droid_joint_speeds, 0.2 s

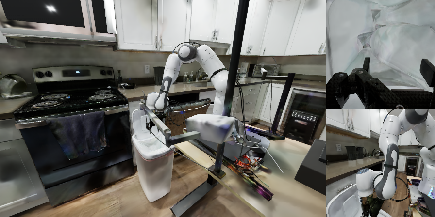R joints 25 40 10 -127 -10 163 48, 393 315 -256, -10 1 -99, 8 100 0, 74. Camera -461 827 323, 77 -54 -34, -58 -82 0

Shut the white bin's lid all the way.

[0.00, 0.00, 0.00, 0.00, 0.00, 0.00, 0.00, 0.16]
